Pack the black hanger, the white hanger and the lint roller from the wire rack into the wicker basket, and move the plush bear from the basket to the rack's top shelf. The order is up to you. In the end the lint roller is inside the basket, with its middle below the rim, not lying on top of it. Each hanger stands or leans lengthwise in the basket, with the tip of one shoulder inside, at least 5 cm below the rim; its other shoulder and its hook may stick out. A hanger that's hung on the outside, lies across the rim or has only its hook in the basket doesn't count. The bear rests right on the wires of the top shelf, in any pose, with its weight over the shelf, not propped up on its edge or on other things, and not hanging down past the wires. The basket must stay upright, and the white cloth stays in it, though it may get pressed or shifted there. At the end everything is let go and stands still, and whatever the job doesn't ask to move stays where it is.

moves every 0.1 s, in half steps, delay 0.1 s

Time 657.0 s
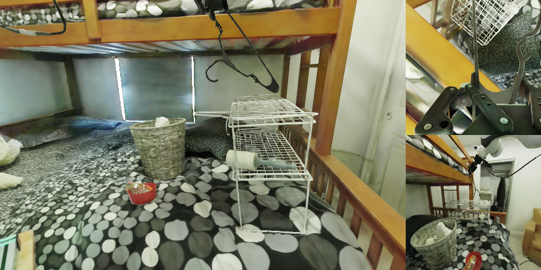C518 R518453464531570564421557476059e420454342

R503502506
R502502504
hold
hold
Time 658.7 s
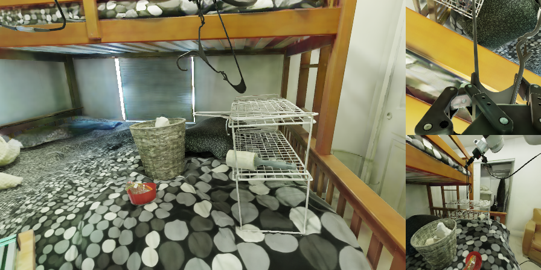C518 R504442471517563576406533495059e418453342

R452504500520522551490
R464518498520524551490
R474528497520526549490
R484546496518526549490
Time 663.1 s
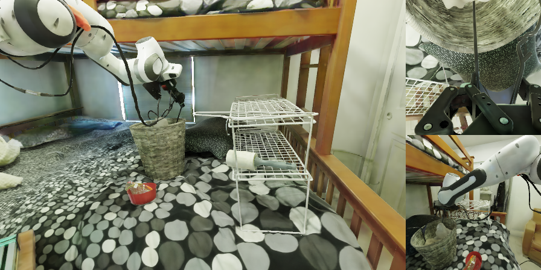C518 R472542519531580552447469579059e407476379

R513530490492506497490
R512534487492506497490
R512538487492506497490
R510536487492506497490
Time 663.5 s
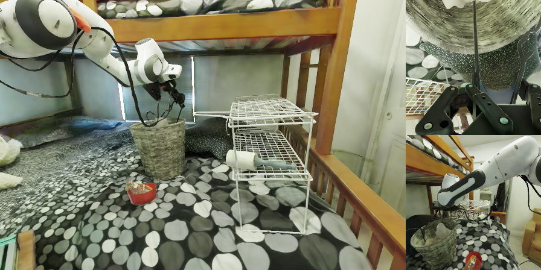C518 R473543519532580551448470580057e406477379

R509534489492506497490
R507532489494506499490
R507530489494506499490
R508530487494506499490
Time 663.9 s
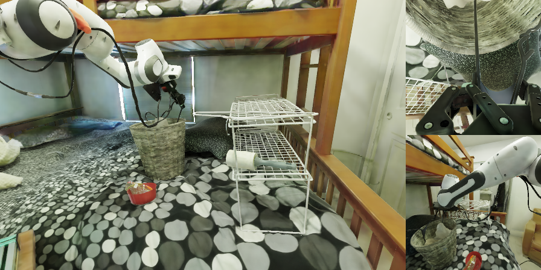C518 R473544519533580550448471580055e406477380

R508530487494506499490
R508530487494506499490
R507528489494504499490
R507528489494504499490
R509524495492504499490
R510520503492502501490
R507516505494502501460
R511504511496500502460
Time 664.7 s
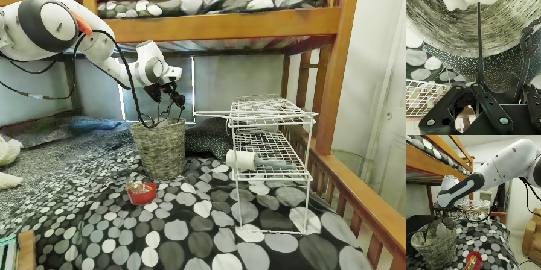C518 R473546520533581549448472581043e407479381

R513500512496498503460
R514492514498498504464
R516486516498496504472
R516484516500496504482
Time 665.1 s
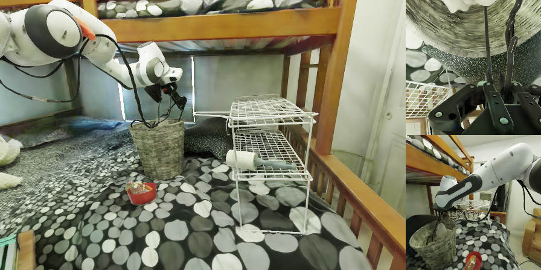C518 R473547522532582547449473581009e407482382

R514484516500496504491
R513486512500496504493
R513488508500496502493
R514488504502496502493
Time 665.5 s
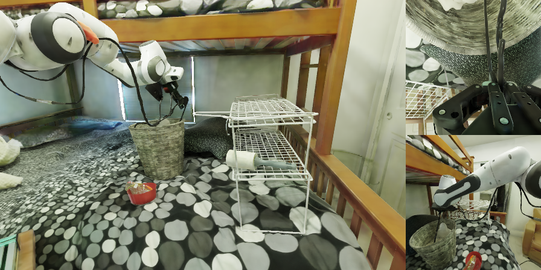C518 R474546523531583547448474581006e408484383

R512490501
R512490499
R512490499
R512490499
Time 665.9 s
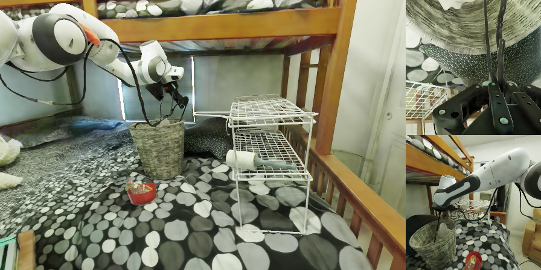C518 R474546523530583547447473581006e409484383

R510492499
R506494501
hold
hold
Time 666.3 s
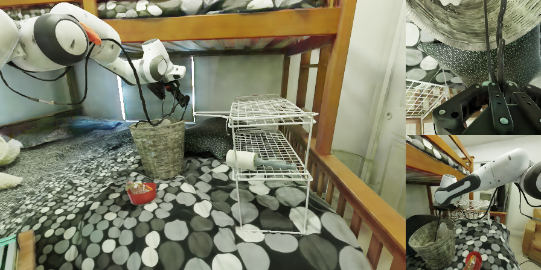C518 R475544524529582548447472580006e410485383

hold
hold
hold
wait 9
R500502498498502500540
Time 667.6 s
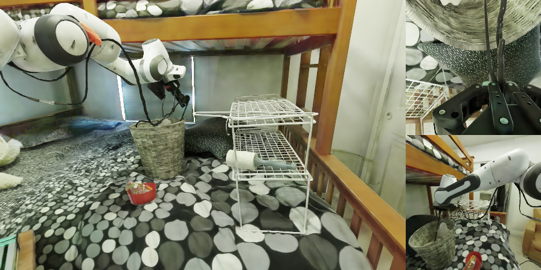C518 R475545524529583548447472580006e410485383

R500502498498502500540
R500500500500502500540
R500496502500500500540
R500494502502500500540
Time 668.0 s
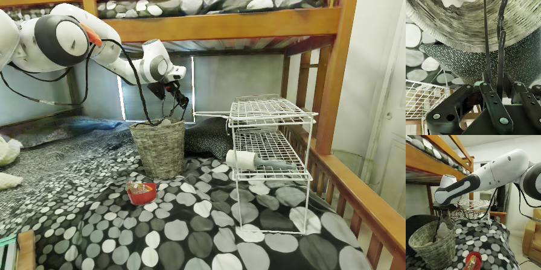C518 R475545523529583547447473580034e410485383

R500496502500500500540
R500498502500500500540
R500498500500500500537
R500500500500500500528
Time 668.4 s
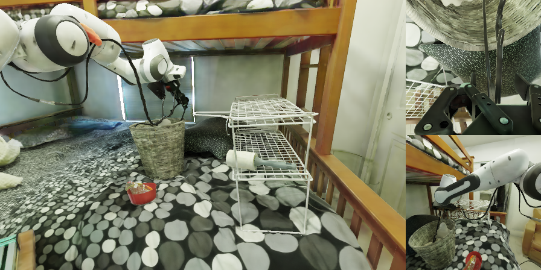C518 R475545523529583548447473580068e410485383

R500502500500500500520
R500502500500500500511
hold
hold
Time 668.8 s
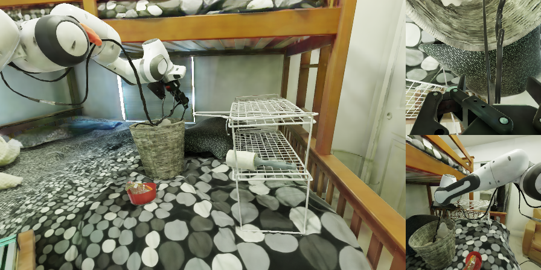C518 R475545523529583547447473580088e410485383

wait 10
R487494488
R475490477
R448488464498494502500
R423486451498490502500
R429486451498490502500
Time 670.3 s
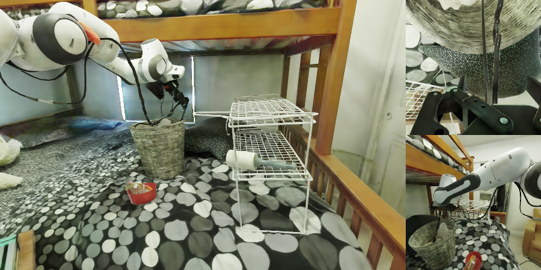C518 R472545523528583548446473580088e408482382

R417490452496484503500
R407496453494480503500
R400502458491476505500
R391506465491472505500
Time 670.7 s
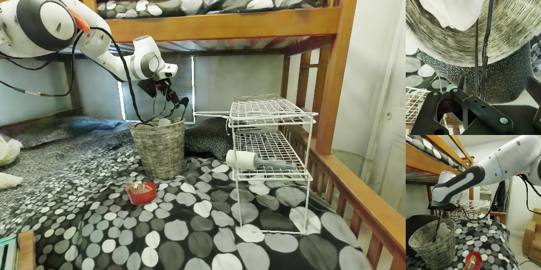C518 R461544520523585547441474577088e405476379

R387510470491468507500
R388514475491466507500
R388518479489466509500
R389520481489466511500
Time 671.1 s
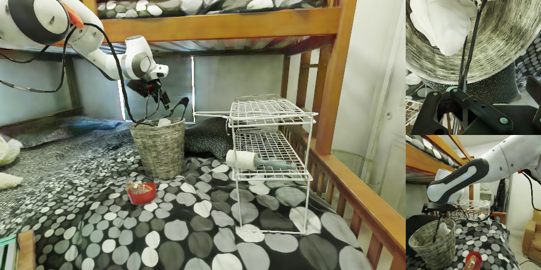C518 R446546520515587547431476568088e403473377

R397518482489470511500
R422512481491476509500
R434510482491480507500
R444508483493482507500
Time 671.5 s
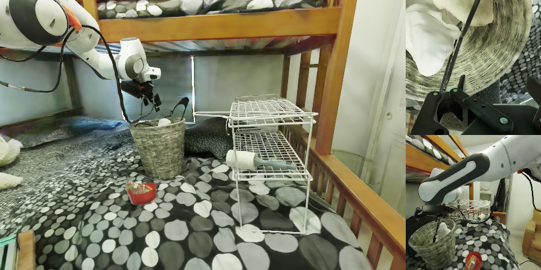C518 R435549520507590544424476560088e402472377

R448508484493484507500
R451506486495486507500
R457506487495488505500
R463506490497488506500
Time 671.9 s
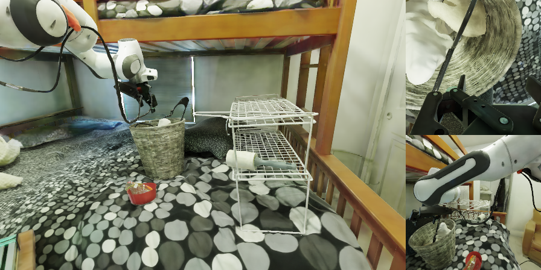C518 R429550520504591542421477557088e401472377

R465506490497490506500
R467506490497490506500
R467508490495490505500
R469508490497492506500
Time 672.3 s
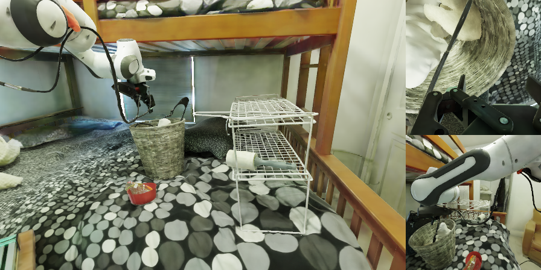C518 R426550520502591541419477554088e401472377

R475506491497492506500
R481504492497494506500
R485504492498496504500
R487502492500496504500
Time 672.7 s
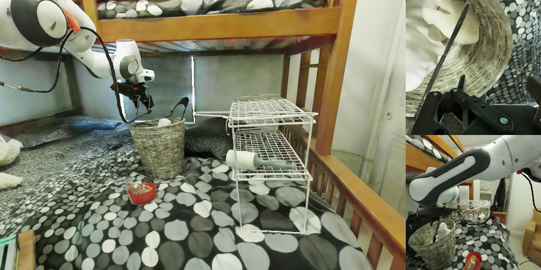C518 R425551519501591541419477553088e401472378

R487502494
R489502493
R493502493
R495502491
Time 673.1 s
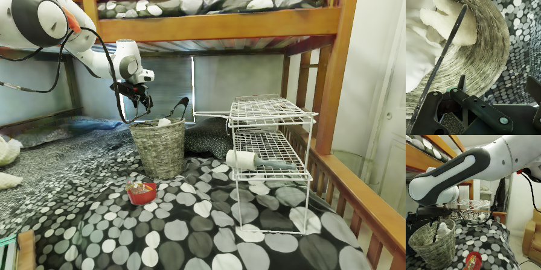C518 R423551520499591541418475552088e401472377

R497500494
R499498494
R498496496
R500496496
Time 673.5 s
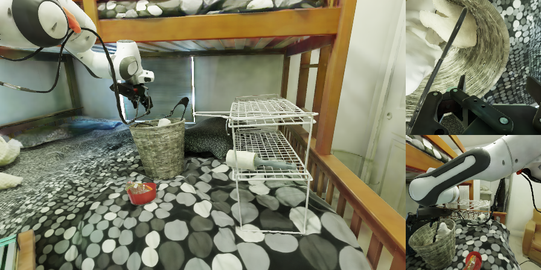C518 R423552519498591541418475552088e401472377

R500496496
R500496496
R500496496
hold
hold
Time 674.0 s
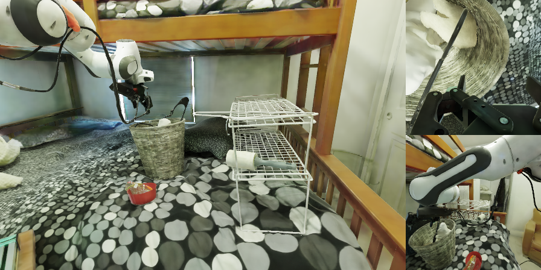C518 R423551518498591540418475552088e401472377

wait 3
R502500504
R502500504
R502500504
R502500504
R502500504
R499500506500508502500
R499500508499514506500
R497502510501526510500
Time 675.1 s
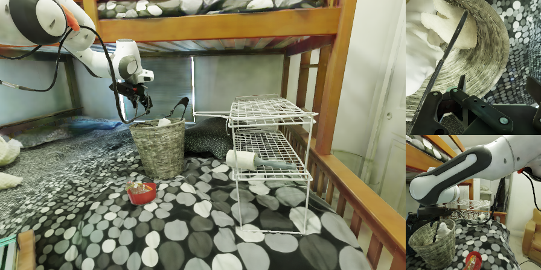C518 R423551518498591540419475553088e401471377

R495502511501536512500
R494504513500544514500
R492504517500550516500
R492506519500554516500
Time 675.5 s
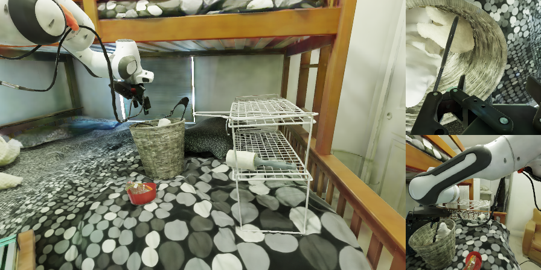C518 R422551518498591540432469566088e400471377

R494506519500556518500
R498508520500558518500
R499510522500558518500
R501512522500558518500
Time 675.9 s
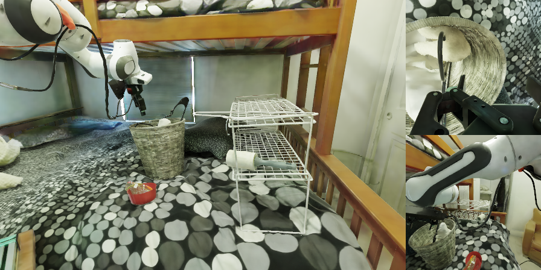C518 R421552518500592540455464582088e398472378

R499514524500556518500
R499516522498556518500
R501516522498556518500
R502518520498556518500
